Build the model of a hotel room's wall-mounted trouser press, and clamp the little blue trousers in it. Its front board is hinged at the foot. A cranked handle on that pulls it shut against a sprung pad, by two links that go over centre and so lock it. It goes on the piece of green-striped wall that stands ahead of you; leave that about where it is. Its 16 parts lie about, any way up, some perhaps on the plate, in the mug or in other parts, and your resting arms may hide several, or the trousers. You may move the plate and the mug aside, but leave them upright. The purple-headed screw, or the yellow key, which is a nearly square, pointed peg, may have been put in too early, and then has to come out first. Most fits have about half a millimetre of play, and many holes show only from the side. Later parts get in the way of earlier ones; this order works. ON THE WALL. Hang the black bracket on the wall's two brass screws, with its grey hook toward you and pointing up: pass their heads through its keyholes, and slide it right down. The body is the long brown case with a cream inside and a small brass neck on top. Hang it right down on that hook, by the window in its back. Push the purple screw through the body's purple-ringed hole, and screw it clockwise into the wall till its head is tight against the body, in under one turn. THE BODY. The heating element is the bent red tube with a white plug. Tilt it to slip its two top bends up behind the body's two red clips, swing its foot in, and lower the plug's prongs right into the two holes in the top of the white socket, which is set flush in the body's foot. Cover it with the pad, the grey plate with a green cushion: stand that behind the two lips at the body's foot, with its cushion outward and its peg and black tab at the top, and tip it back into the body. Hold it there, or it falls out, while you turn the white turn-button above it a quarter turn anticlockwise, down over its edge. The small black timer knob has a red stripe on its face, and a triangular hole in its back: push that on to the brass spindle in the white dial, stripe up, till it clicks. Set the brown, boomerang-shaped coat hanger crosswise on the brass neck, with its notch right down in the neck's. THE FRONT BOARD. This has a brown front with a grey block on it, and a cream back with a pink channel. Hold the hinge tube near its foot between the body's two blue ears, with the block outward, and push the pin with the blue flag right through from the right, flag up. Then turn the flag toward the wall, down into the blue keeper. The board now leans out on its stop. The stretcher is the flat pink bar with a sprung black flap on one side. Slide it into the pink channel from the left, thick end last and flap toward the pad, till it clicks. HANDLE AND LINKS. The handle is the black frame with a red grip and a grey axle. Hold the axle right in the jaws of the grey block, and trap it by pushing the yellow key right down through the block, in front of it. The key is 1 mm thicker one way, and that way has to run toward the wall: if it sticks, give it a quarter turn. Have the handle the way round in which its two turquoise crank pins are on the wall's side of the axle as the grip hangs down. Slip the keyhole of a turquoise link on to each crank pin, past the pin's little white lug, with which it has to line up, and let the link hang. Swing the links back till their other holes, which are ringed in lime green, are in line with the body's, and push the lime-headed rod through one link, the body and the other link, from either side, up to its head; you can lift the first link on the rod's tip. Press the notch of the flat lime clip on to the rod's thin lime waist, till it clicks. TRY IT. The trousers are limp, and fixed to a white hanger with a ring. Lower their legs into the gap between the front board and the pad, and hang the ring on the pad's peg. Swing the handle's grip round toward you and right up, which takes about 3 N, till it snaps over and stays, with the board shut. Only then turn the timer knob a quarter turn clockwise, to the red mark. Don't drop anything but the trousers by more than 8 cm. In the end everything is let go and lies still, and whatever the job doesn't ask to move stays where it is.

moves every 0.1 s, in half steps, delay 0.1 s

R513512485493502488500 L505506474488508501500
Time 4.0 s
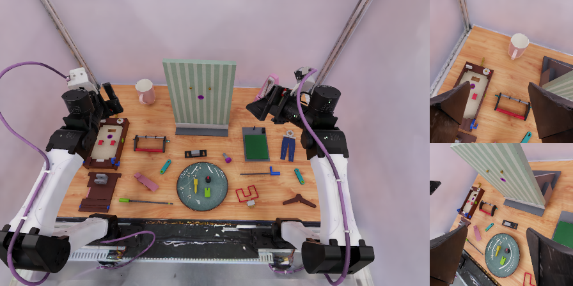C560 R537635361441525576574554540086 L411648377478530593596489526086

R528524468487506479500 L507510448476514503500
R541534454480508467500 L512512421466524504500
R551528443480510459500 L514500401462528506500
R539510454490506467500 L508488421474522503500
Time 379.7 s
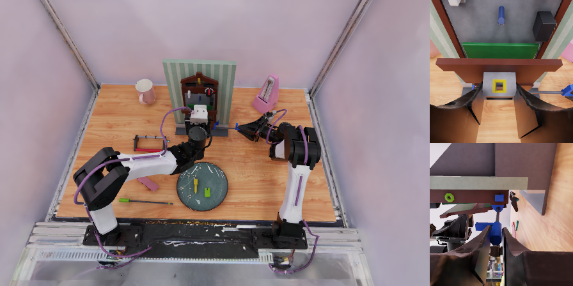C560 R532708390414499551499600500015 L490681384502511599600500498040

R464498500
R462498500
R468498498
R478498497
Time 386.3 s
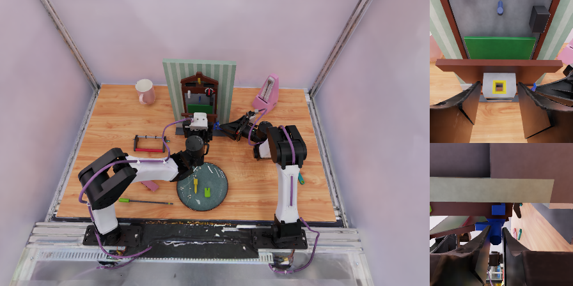C560 R512708391414499551499600500015 L490682381503502600600501497054

L498502504
L498500504
hold
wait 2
L500494502
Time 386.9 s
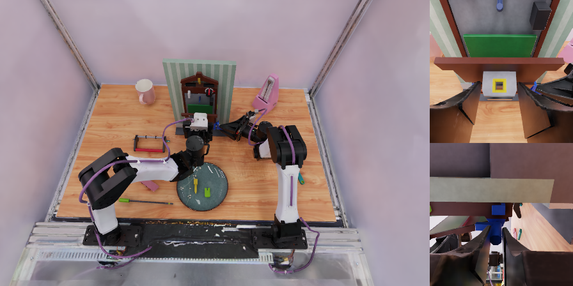C560 R512708391414499551499600500015 L490682381503503600600501497054

L500494502
L500492502
L500492502
L500490502
L500492502
L500492502
L500492502
L500492502
L500492502
L500492502
L500494502
L500494500
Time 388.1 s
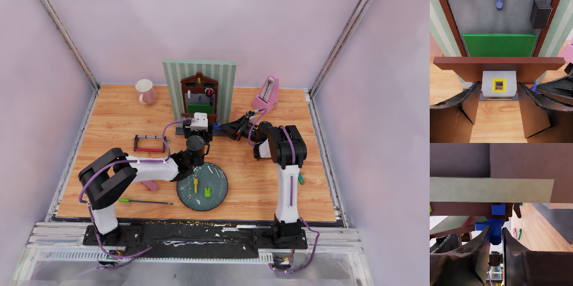C560 R512708391414499551499600500015 L490683381503503600600501497054

L500496500
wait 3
R496498500 L501496486
R492500500 L501496474
R490498501 L502496464
R490498501 L498498466
R488498499 L498500462
R484498497500498500490 L494504466
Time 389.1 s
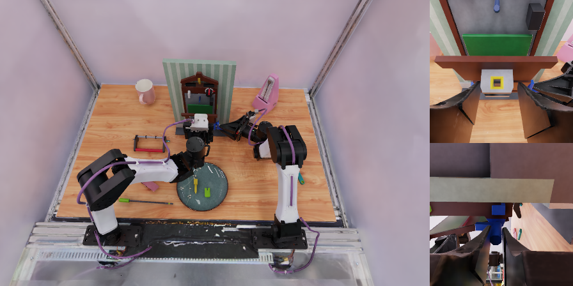C560 R512708391414499551499600500015 L491681379504503600600501496054

R482498495 L490506467
R480498493500496500490 L492506466
R477498491 L490504467
R475498489500494500490 L492504468
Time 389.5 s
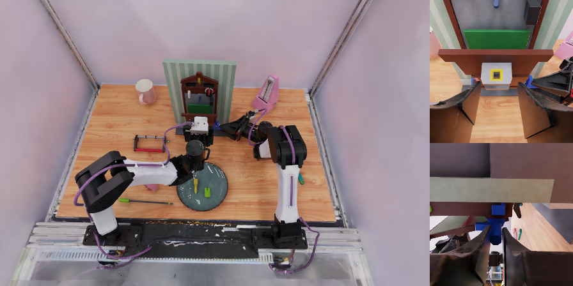C560 R512708391414499551499600500015 L491681376504503600600501496054

R475498489 L491506474
R475498489 L491506478
R475498489 L491506482
R475498489 L491506484
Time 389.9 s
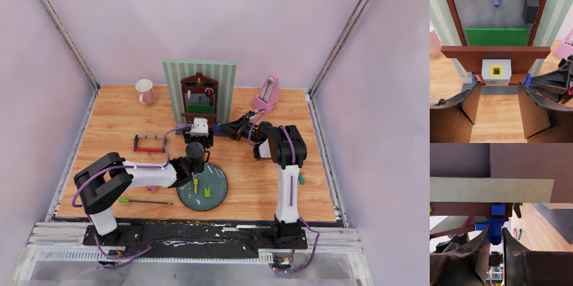C560 R512708391414499551499600500015 L491681374503502600600500497054

R475498491 L493506484
R477498491 L493506484
R477498491 L495504486
R477498491 L496502492
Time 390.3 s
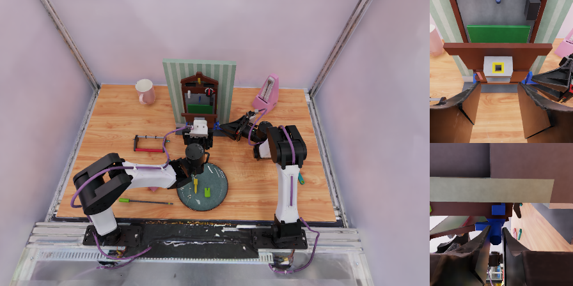C560 R512708391414499551499600500015 L491682373503503600600501497054

R477498491
R477498491
R477498491
R477498491
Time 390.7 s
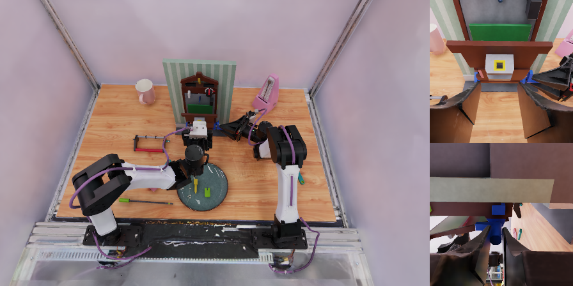C560 R512708391414499551499600500015 L490682372502502600600501498054

R477498491
R475498489500494500490
R475498487500492500490
R475498487500492500490
R475498487500492500490
R475498487500492500490
R475498487500492500490
R475498487500492500490
R475498487500492500490
R475498487500492500490
R475498487500492500490
R471502488500492500490
R467506490500490500490
R463510492500488500490
R463510492500488500490
R467510492500488500490
R473510491498490498490
R475510491498492498490
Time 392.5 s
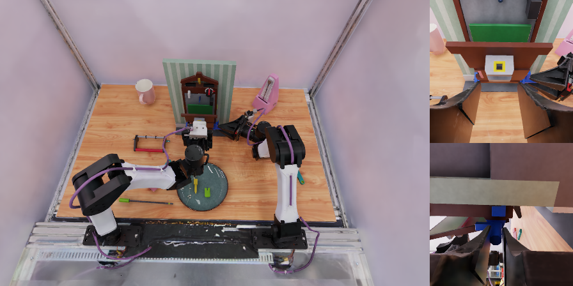C560 R510708391413498550498600502015 L490682372502502600600501498054

R475510491498492498490
R475510491498492498490
R475510491498492498490
R475510491498492498490
R482508493498494498490
R488506495496498498490
R494504496496500498490
R494506496
R498504498496502498490
R504500500496506498490
R506500500496508498490
R506500500496506498490
R506500500496506498490
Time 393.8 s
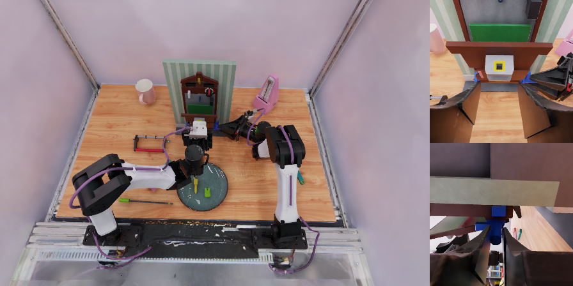C560 R510708391413498550498600502015 L490682372502502600600501498054

R506500500496506498490
R506500500496506498490
R506500500496506498490
R506500500496506498490
R506500500496506498490
R506500500496506498490
R504500500498504498490
R502500498498502500490
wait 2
R500500498500500500537
R498500498500500500537
R498500498500500500533
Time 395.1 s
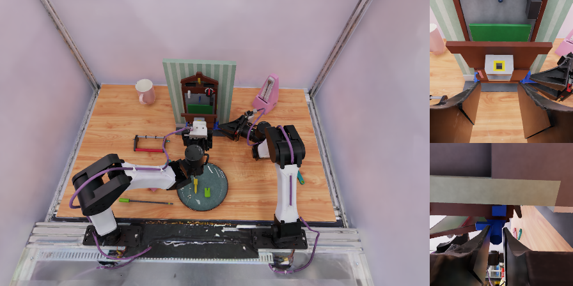C560 R509707390412496548498600503032 L490682372502502600600501498054

R507512514494508498500
R513520525490514497500
R516524531488518497500
R518524533486520497500
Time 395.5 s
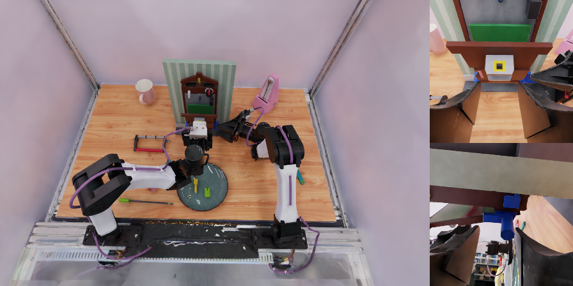C560 R507705386409493541496600508050 L490682372502502600600501498054

R518524535486520497500
R516524533486520497500
R514522529488516497500
R509520522490512497500
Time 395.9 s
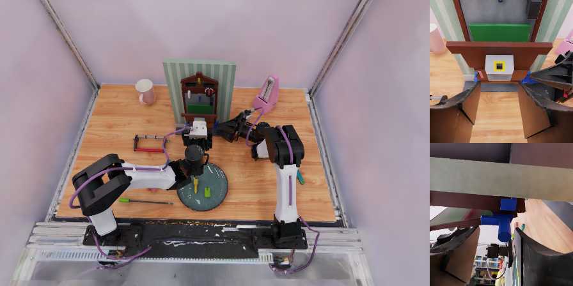C560 R508706388410494544497600506050 L490682372502502600600501498054

R507514512492508498500
R507512510492506498500
R504512506492502498500
R502504500
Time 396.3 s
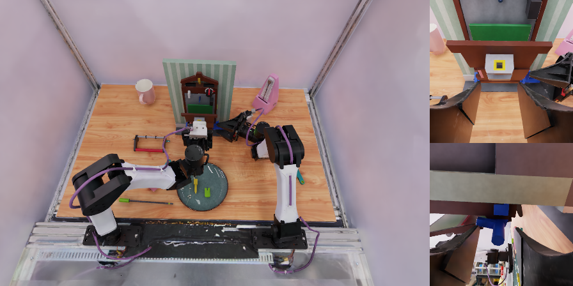C560 R509708390412497548498600502051 L490682372502502600600501498054

R500498496
R498494496
R498492496
R498492494
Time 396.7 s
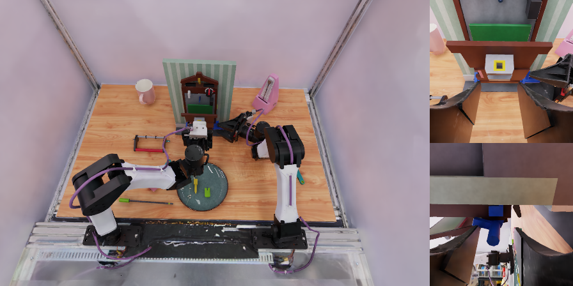C560 R509709391413499549499600500051 L490682372502502600600501498054

R498492496
R498492496
R500492496
R500494496
R500496498
R500496498
hold
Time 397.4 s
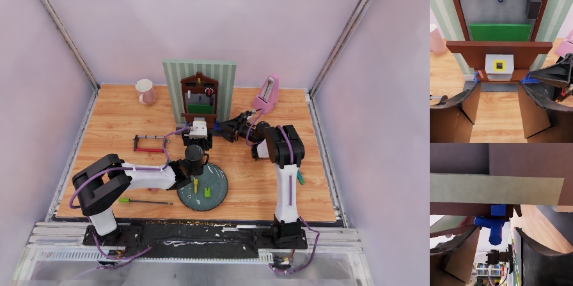C560 R509708390412498548498600502051 L490682372502502600600501498054

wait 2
R504500500500510500500
R508500500498518500500
R514500497498526500500
R516500497498532500500
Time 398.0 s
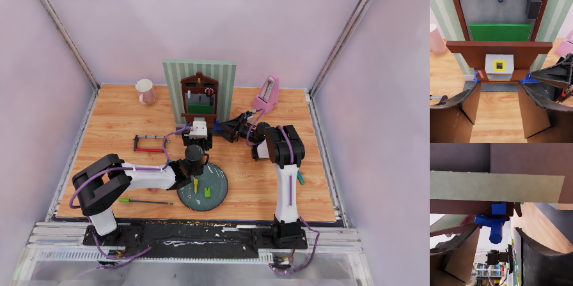C560 R509708390413498550498600502051 L490682372502502600600501498054

R516494503500536500500
R515494509502538500500
R513494511502538500500
R507496510502538500500
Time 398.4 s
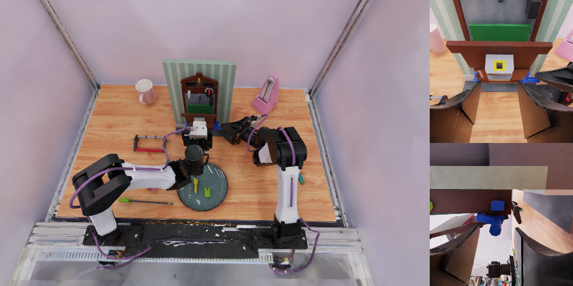C560 R513708390422499562498600500051 L490682372502502600600501498054

R500496504502528498500
R496496502502518498500
R498494502504512498500
R498498500502508498500
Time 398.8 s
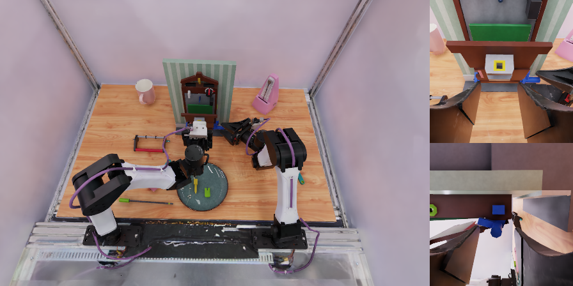C560 R514708391429499571498600499051 L490682372502502600600501498054

R496500496502506498500
R494500494
R494500492
R494500494
